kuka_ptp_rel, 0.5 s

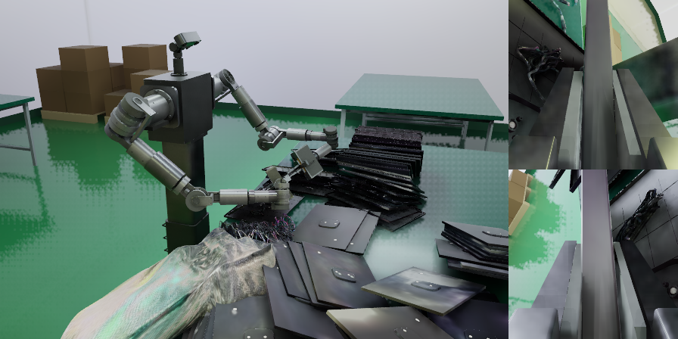R joints 140 -96 -119 -42 88 87 -31, 411 99 163, -32 88 -35, 60 -10 -79, 9. L joints -125 -83 104 -60 -86 113 38, 432 218 168, -50 -81 -31, -61 8 79, 9. Camera 944 -1677 905, -32 88 -34, 94 34 0

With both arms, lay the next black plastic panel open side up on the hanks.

R: PTP_REL {A1 1.28, A2 -0.28, A3 -2.37, A4 6.10, A5 2.59, A6 -1.09, A7 0.12}
R: GRIP(5.2)
L: PTP_REL {A1 -1.93, A2 -0.82, A3 1.43, A4 7.83, A5 2.01, A6 -1.36, A7 1.10}
L: GRIP(5.1)
